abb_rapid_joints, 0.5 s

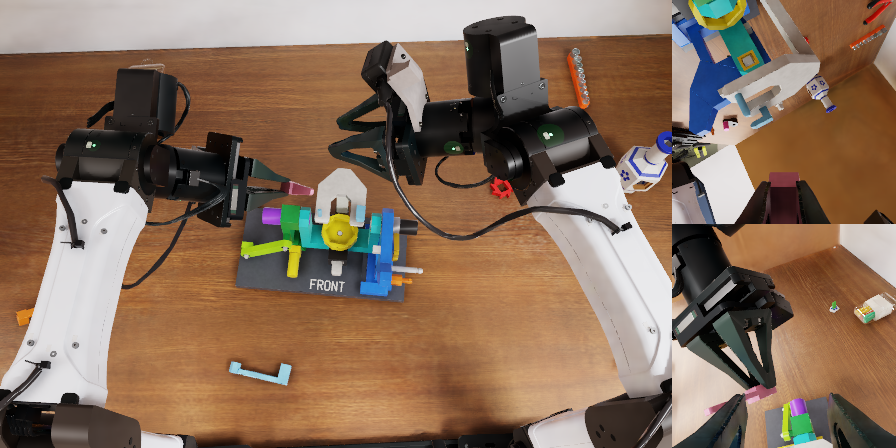R joints 19 93 95 -42 -54 -22, 352 7 356, 18 91 -38, 94 -27 -21, 41. L joints -7 91 90 -66 50 -80, 331 87 278, 14 -79 -60, 86 -20 47, 13. Camera 33 35 906, 36 -2 -93, -4 -100 1
T_ROB_R: MoveAbsJ [18.6,92.9,94.6,-42.2,-53.8,-22.4], vmax, fine, tool0;
T_ROB_R: g_MoveTo 40.9;
T_ROB_L: MoveAbsJ [-6.6,91.5,89.6,-66.1,50.0,-79.8], vmax, fine, tool0;
T_ROB_L: g_MoveTo 13.1;

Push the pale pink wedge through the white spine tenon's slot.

T_ROB_R: MoveAbsJ [21.4,78.6,71.4,-20.3,-46.9,-36.6], vmax, fine, tool0;
T_ROB_R: g_MoveTo 40.6;
T_ROB_L: MoveAbsJ [-6.6,91.6,89.6,-66.1,50.0,-79.8], vmax, fine, tool0;
T_ROB_L: g_MoveTo 0.0;
